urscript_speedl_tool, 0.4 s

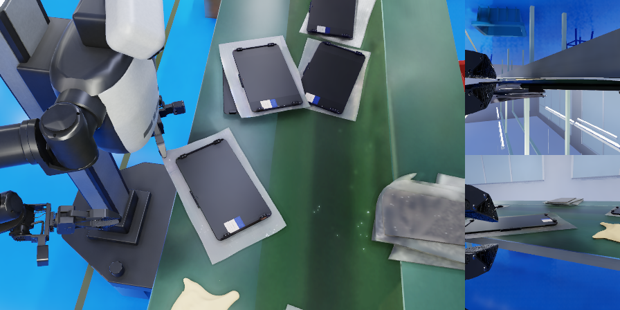R -352 1159 492, 92 34 16, -34 94 -6, 31. L -241 1239 767, 33 0 -94, 0 -100 0, 3. Camera 1242, 0 85 53, 100 0 0

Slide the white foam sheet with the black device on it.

speedl(in_tool([0.000, 0.000, 0.000, 0.00, 0.00, 0.00]), a=5) # right
rq_move(171) # right
speedl(in_tool([-0.007, -0.001, -0.051, 0.00, -0.22, 0.01]), a=5) # left
rq_move(255) # left
